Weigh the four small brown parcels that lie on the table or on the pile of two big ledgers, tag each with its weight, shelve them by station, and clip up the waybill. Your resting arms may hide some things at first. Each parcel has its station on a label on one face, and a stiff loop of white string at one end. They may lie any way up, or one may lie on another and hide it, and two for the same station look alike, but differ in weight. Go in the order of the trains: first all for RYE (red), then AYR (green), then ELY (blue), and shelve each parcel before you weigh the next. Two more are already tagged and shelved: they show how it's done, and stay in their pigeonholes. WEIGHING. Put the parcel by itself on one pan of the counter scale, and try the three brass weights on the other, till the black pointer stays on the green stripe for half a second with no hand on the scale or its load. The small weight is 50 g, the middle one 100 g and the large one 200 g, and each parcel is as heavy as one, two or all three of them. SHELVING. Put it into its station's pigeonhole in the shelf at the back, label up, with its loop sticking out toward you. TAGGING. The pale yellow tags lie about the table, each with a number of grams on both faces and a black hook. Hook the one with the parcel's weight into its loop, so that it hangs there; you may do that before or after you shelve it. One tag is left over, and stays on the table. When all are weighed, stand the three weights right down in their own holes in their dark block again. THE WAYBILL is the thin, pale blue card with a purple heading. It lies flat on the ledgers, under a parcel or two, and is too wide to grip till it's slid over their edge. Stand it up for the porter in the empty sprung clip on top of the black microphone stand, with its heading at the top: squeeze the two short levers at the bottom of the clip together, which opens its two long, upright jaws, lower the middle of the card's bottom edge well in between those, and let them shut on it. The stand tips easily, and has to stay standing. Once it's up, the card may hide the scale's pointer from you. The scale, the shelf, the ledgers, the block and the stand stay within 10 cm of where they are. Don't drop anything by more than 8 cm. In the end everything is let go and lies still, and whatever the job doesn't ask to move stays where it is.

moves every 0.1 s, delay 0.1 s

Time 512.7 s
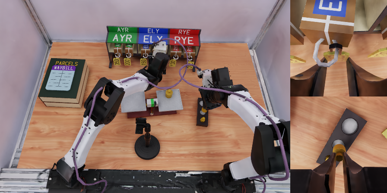C560 R564722368483587546594500535012 L513725429511542590599498489031

L499501499
L500501499
R499504501501500501490 L503502497
R498507502 L506503496500501500490
R498511500 L509503494
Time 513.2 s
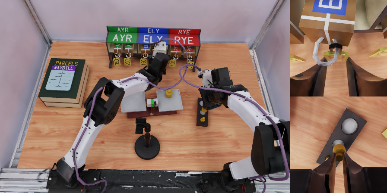C560 R564722368483587546594500535012 L513725428511543590599498489031

R499515497500500500490 L511503493500502500490
R500516495 L508503494
R501515493 L508503494
R501513494 L508502495500502500516
